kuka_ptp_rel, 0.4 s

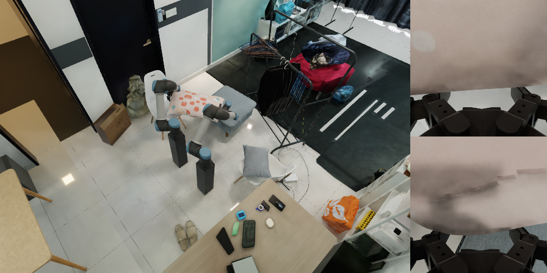R joints -163 -38 82 -142 -71 -107, 648 180 533, 2 36 -93, 81 54 22, 82. L joints -129 -50 96 -134 -99 -257, 327 803 553, 9 -13 -99, -79 -61 1, 85. Camera -817 -1176 2728, 39 45 -80, 75 -66 0

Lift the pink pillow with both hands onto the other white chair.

R: PTP_REL {A1 1.26, A2 0.08, A3 -0.80, A4 0.78, A5 -0.40, A6 -0.10}
R: GRIP(82.4)
L: PTP_REL {A1 1.67, A2 -0.57, A3 0.73, A4 -0.05, A5 0.29, A6 0.23}
L: GRIP(84.6)
